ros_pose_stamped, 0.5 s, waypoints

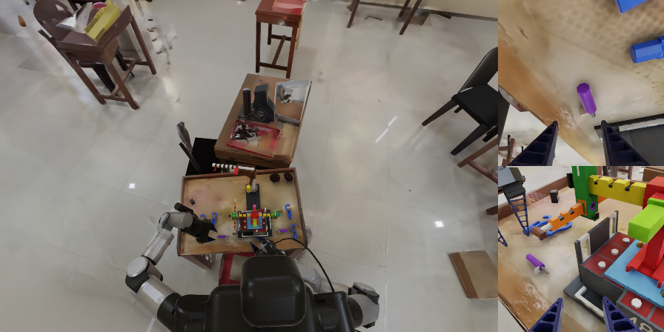R 317 8 104, 68 66 -32, 67 -73 -8, 35. L 362 217 57, -6 -43 -90, 96 -26 6, 39. Camera 51 19 1338, 50 -1 -87, -4 -100 -2
right_pose: {position: {x: 0.3174, y: 0.0085, z: 0.1035}, orientation: {x: -0.763, y: -0.273, z: -0.533, w: 0.240}}
right_gripper: {position: 0.0354}
left_pose: {position: {x: 0.3617, y: 0.2166, z: 0.0572}, orientation: {x: 0.778, y: 0.587, z: -0.158, w: 0.159}}
left_gripper: {position: 0.0394}

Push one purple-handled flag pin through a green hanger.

right_pose: {position: {x: 0.3174, y: 0.0085, z: 0.1036}, orientation: {x: -0.763, y: -0.273, z: -0.534, w: 0.241}}
right_gripper: {position: 0.0356}
left_pose: {position: {x: 0.3648, y: 0.2243, z: 0.0526}, orientation: {x: 0.723, y: 0.646, z: -0.176, w: 0.171}}
left_gripper: {position: 0.0397}
